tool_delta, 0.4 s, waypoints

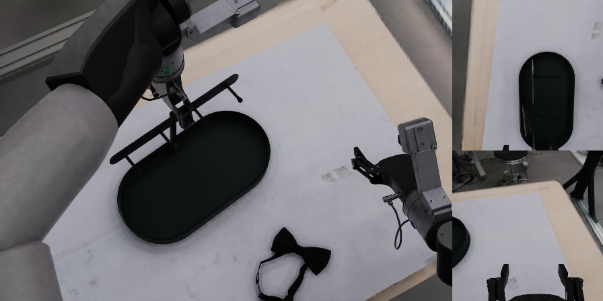R 256 1055 394, -23 57 79, 96 1 27, 70. L -85 952 427, -1 100 1, 61 1 -79, 58. Camera 1173, 0 94 35, 100 0 0

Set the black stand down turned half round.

L501503540499500501475
